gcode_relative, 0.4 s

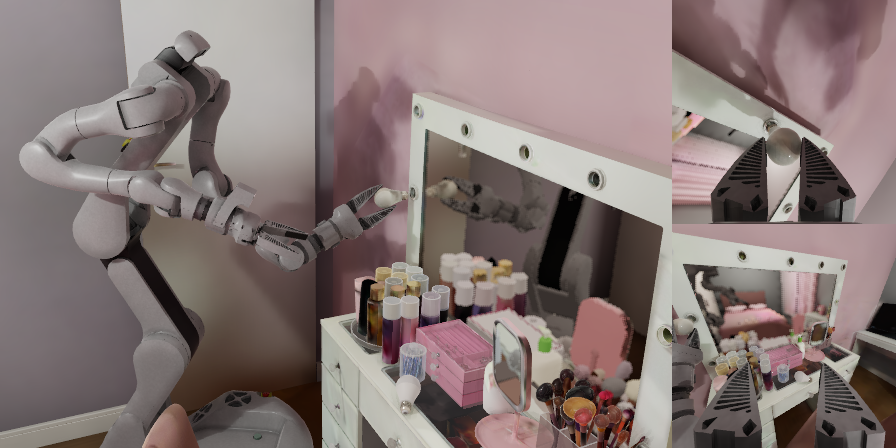R 341 -244 370, 93 4 -37, 3 -100 -3, 119. L 535 136 378, 77 49 41, -58 28 76, 63. Camera 591 -1830 1013, -10 93 -34, 99 10 0

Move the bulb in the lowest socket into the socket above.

T1 G91 G1 X0.0 Y0.0 Z0.0 A0.0 B0.0 C0.0 S118.7
T2 G91 G1 X5.7 Y2.3 Z2.3 A-1.9 B-1.0 C-0.2 S58.0
